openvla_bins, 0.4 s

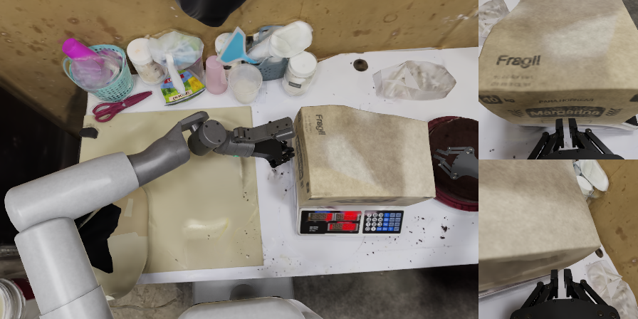R 527 -15 800, -70 -42 58, 32 -91 -28, 8. L 137 -18 802, 82 11 55, 10 93 -34, 8. Camera 975, 0 -31 -95

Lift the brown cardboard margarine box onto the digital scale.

144 124 117 129 127 128 253 112 124 118 130 128 128 254
